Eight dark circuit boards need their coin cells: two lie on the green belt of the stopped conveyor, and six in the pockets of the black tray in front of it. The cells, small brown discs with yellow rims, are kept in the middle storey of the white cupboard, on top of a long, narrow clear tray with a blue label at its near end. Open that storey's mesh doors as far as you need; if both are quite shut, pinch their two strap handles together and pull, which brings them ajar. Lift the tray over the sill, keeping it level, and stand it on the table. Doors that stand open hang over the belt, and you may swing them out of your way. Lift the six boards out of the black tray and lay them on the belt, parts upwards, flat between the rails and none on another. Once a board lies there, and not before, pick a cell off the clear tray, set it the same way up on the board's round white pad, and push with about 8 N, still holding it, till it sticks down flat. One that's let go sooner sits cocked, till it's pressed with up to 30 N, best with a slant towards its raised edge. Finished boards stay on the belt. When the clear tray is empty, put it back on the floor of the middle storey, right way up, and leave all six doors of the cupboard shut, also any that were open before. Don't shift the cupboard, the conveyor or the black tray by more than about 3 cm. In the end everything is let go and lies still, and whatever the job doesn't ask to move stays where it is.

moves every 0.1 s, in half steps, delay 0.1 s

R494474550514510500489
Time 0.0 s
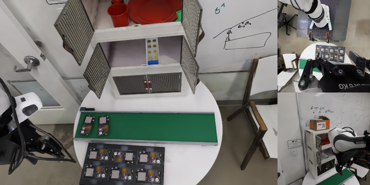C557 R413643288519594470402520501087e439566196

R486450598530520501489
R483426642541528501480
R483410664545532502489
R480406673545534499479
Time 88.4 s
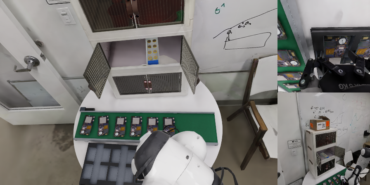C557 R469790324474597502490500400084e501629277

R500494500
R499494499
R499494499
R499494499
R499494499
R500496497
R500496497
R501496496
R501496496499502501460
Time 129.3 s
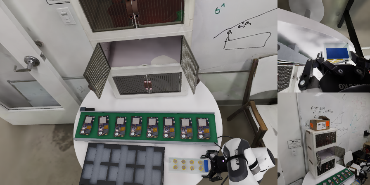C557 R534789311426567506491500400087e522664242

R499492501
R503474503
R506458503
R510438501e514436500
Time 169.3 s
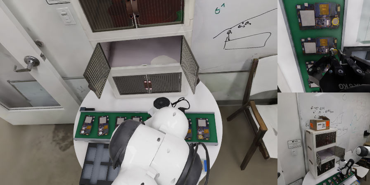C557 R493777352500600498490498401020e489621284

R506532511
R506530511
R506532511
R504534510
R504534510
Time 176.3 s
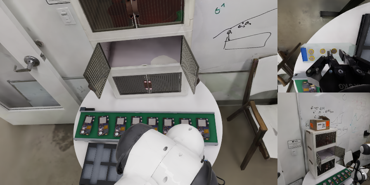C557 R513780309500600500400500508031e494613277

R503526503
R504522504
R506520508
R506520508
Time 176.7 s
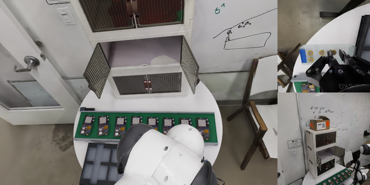C557 R513781309499600499400499508031e494614277

R506520508
R504516507
R504510504
R504506504
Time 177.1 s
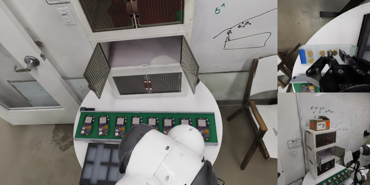C557 R513782309499600499400499508031e495615278

R503506503
R503506503
R501506501
R501506501
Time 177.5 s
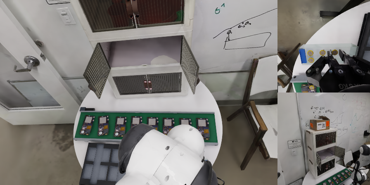C557 R513782310500600500400500508031e495616278

R500506500
R500506500
R500506500
R500506500
R500506500
R500506500
R500506500500500500470
R500506500500500500470
R499506499500500500473
R496500496500500500481
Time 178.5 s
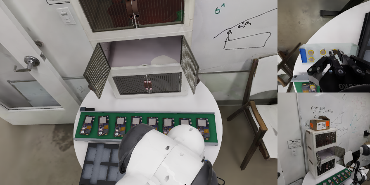C557 R514782310500600500400500508020e495616278

R496500496500500500481
R496500496500500500481
R490462502500494500490
R485422507500488500490
R455416538500460500490
R426414565499432501490
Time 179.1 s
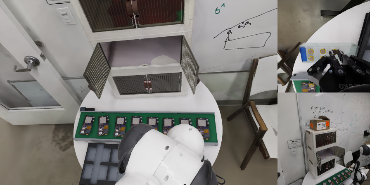C557 R514781311500600501400500504020e494615278

R401428579496412501490
R392444585494404500490
R398458585494400497490
R407466585494398497490
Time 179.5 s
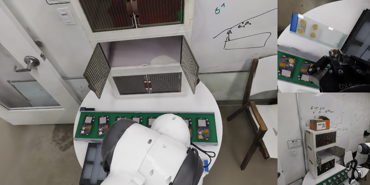C557 R500774325499600503407500464020e487610281

R414470586494398497490
R419472589496398496490
R422478592496398496490
R422484595496398496490
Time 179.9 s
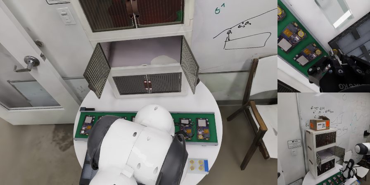C557 R484771340498600502437500422020e480610285

R427500590496404496490
R434514586497408494490
R463526559497436494490
R488534533497462494490
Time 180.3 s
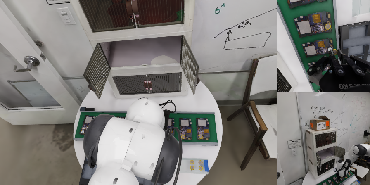C557 R470772353498600501480500402020e477614288

R507526513497482494490
R518512504497490494490
R521498501497494494490
R521488501498496493490
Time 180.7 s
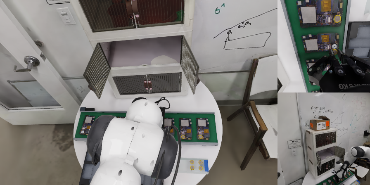C557 R467777356497600500490500401020e476620290

R520484500498496493490
R520484497498496493490
R518486495
R514486494
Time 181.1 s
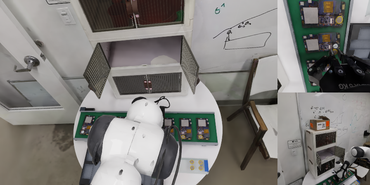C557 R468777357498600500492500400020e476620291

R510486496
R504488496
R499492496
R496496493
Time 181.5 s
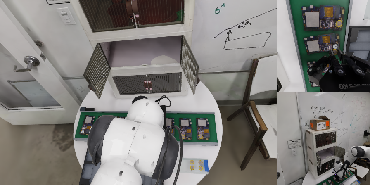C557 R471776357500600500492500400020e477620290

R494498492
R493500493
R496498496
hold
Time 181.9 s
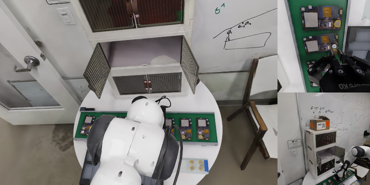C557 R470776356500600499492499400020e476619290

hold
R499500504
R499500504
R497502503
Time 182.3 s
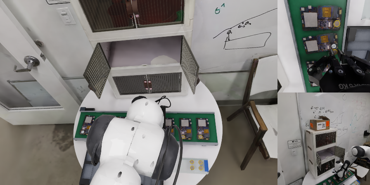C557 R470775356500600499492499400020e476618290

R497502503
R497502503
hold
hold
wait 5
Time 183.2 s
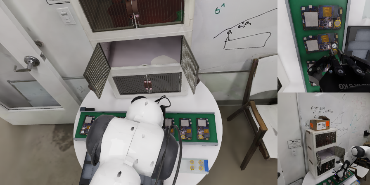C557 R470775356500600500492500400020e476618290

hold
R508504497499494501490
R515504496499488501490
R524506493499482501490
R530506492500478503490
R524506493500482503490
R517506494500486503490
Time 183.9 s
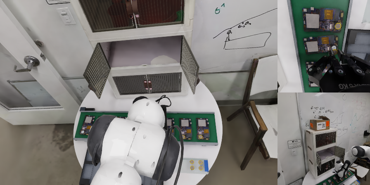C557 R473775355501600500497500400020e477618290

R506506497500490503490
R500506500500492503490
R497506500500494503490
R497504500500494503490
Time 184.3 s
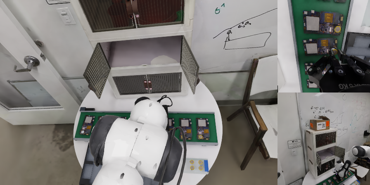C557 R474775355501600500500500400020e478619289

R497504500500494503490
R499504501
hold
hold
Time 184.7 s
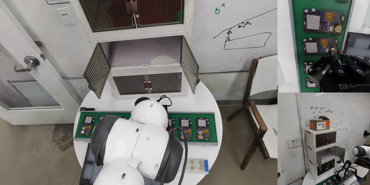C557 R474776354500600500503500400020e479619289

hold
hold
R499500504
R499500504
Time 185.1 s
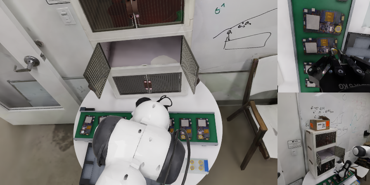C557 R474776354499600500503500400020e480619289

R500502503
hold
hold
R501512501
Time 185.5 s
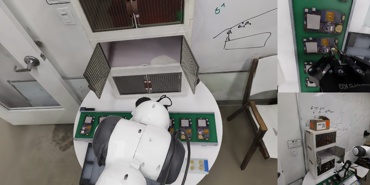C557 R474776355499600500503500400020e480619289

R501520501
R501526501
R501530501
R501526501
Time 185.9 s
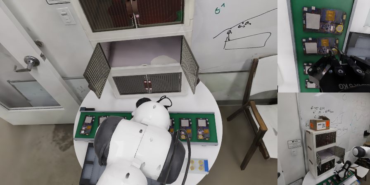C557 R474778355499600500503500400020e480621289

R503522503
R501516501
R504512501
R504514501
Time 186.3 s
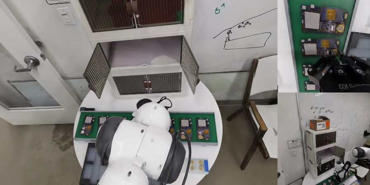C557 R474780355499600499503499400020e480623290

R504516501
R504516501
R504516501
R504516501
R504516501
R504516501
R503516503
R503516503
R503516503
R504516501
R504516501
R504516501
R503516503
R504516501
R501508501501502499514
R501498501501502499511
R501498501501502499511
hold
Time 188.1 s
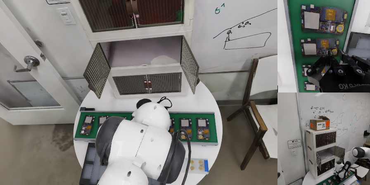C557 R474780354499600499503499400029e480623290

R511466494501512499500
R524434484501524499500
R553436462501550499500
R575442437499572499500
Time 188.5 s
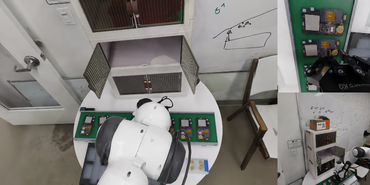C557 R475778355499600500497500400031e481622289

R589456414499586501500
R592468402499592501500
R587476401499596501500
R585476404499598501500
